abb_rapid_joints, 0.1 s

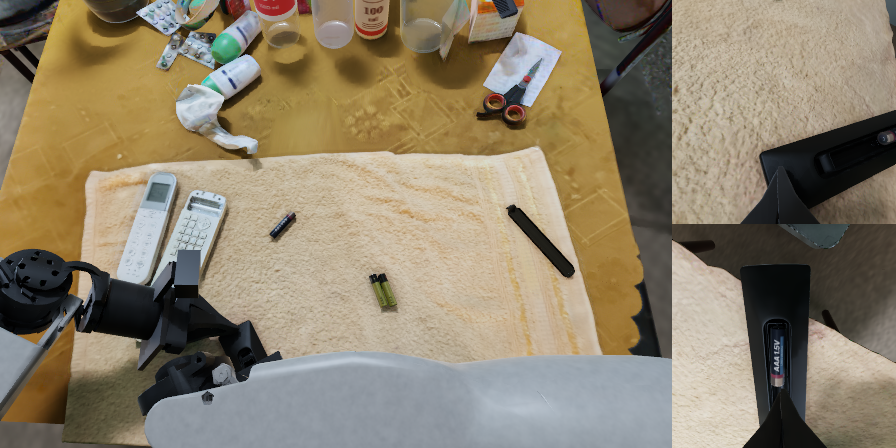R joints -49 -16 92 103 44 31 85, 324 144 59, 0 0 -100, -51 86 0, 0. L joints -3 43 -20 -95 9 22 70, 411 201 25, -6 -78 -63, -93 -19 32, 0. Camera 338 41 584, 35 6 -93, 5 -100 -5
T_ROB_R: MoveAbsJ [-49.3,-16.1,92.3,102.7,44.3,31.2,85.1], vmax, fine, tool0;
T_ROB_R: g_MoveTo 0.0;
T_ROB_L: MoveAbsJ [-3.2,42.9,-19.6,-95.3,9.3,21.8,70.4], vmax, fine, tool0;
T_ROB_L: g_MoveTo 0.0;

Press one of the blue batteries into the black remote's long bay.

T_ROB_R: MoveAbsJ [-49.5,-15.8,92.9,101.9,45.8,33.3,83.8], vmax, fine, tool0;
T_ROB_R: g_MoveTo 4.0;
T_ROB_L: MoveAbsJ [-3.5,42.7,-20.3,-95.0,8.0,22.4,69.3], vmax, fine, tool0;
